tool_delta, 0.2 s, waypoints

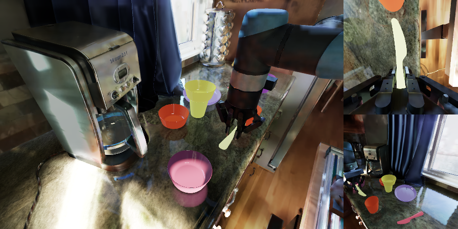R 177 334 359, 2 100 2, 72 0 -70, 16. Camera 429, -1 60 80, 100 1 0

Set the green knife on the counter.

R493529519500500500484
